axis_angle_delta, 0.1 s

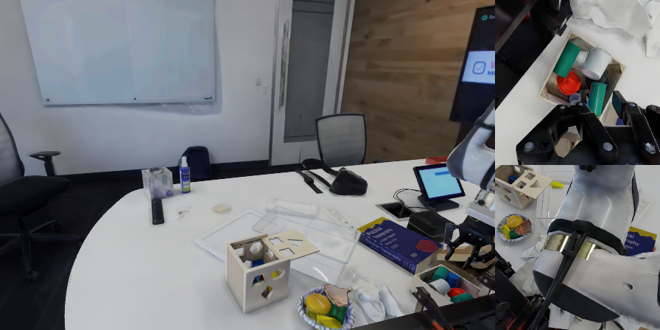R 320 -173 131, 3 33 -94, 80 56 22, 41. Camera -147 609 661, 90 -28 -35, -29 -96 3

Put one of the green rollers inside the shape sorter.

position: 0.8 0.2 -2.4; rotation: 0.69 -0.37 -0.62 11.5; gripper: 4.0
